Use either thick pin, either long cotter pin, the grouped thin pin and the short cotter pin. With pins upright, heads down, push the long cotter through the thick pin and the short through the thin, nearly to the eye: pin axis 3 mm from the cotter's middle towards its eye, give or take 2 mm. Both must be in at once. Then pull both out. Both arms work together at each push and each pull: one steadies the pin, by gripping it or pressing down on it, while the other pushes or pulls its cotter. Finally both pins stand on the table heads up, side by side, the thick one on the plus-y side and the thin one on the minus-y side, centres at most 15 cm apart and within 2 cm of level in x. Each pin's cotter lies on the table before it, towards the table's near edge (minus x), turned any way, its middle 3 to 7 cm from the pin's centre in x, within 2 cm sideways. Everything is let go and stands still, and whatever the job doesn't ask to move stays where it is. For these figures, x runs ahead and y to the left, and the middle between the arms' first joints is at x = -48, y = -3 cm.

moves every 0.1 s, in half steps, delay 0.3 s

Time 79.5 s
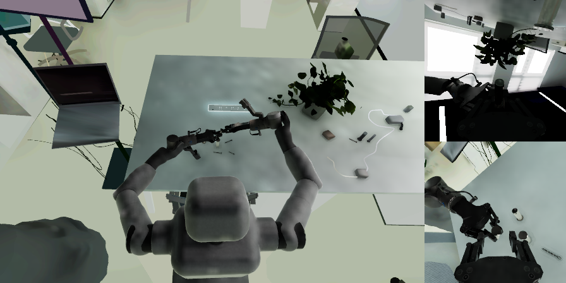C556 R523738425414548515539546580043e605712340 L522744422593512536462522590013e419728330

R488508503
R488506503
R492504502
R496502502
hold
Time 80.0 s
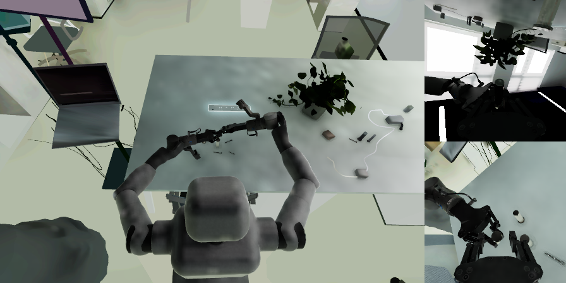C556 R520740426414548515539546580043e604713341 L522745423593513536462522590013e419728330

hold
hold
R500500502500502500460
R500500502500502500460
R500498498500500500469
R502498500500500500483
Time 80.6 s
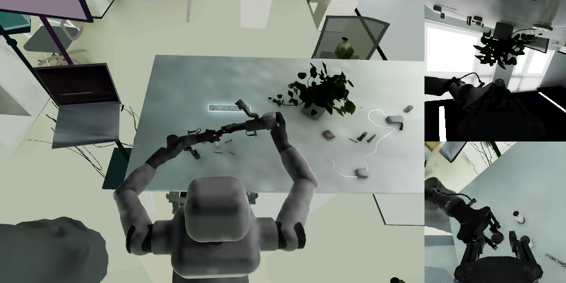C556 R519740426414548515540546580037e603714341 L522745423593513536462522590013e419728330

R500498500500500500483
R500500500500500500483
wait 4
L500500500500500500526
L500500500500500500526
L500500500500500500521
L500500500500500500505
hold
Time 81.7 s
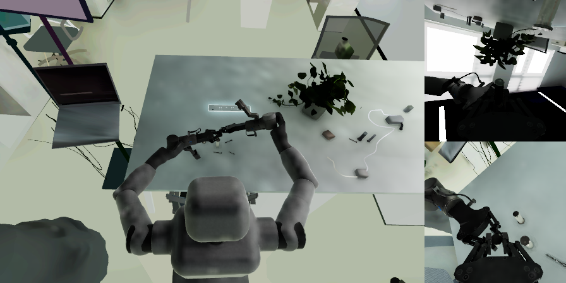C556 R519740426414548515540546580018e603714341 L522745423592513536462522590034e419728330

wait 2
R522504509
R545508518
R553528522508502492490
R547542518513502485490
R535558510519500481490 L488490497
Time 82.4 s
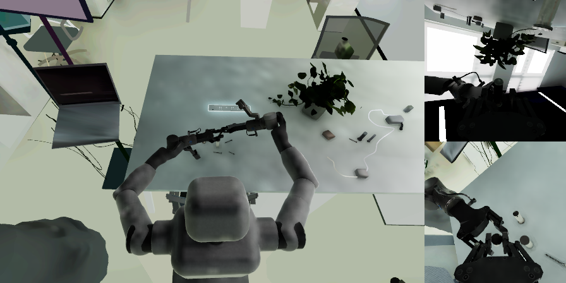C556 R521740427413547515539546580018e603713341 L522745423592513536462522590038e419728330

R530570509523500477490 L476482491
R518552501513500485490 L478484493
R516550499513500485490 L480484491
R520560505521500479490 L477480489
R516550501515498483490 L480484493
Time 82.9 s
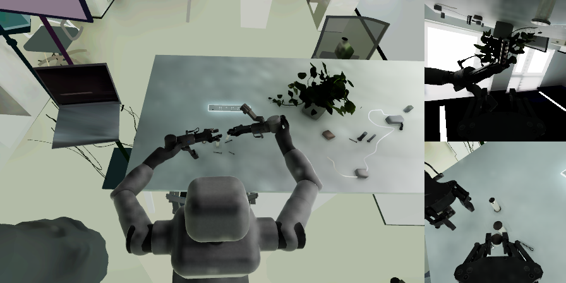C556 R532753430421557523545527585018e607714339 L518742422592512536462521590038e416727329

R514546499513498487490 L480486491
R516548503517500485490 L477484489
R516550499513500487490 L478486493
R506536498508500492490 L480486491
R506530500504500494490 L480484491
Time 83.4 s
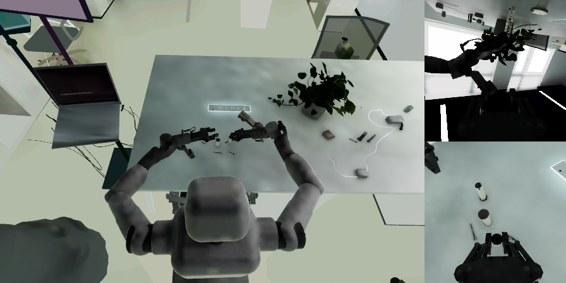C556 R536764432429562532547508588018e608716336 L514738420593512536462521590038e412726327

R504526500e494516494 L480486491
R502516500e496514496 L488494495
R498510500 L490494494
R498508500 L490494494
R498510500 L490494494
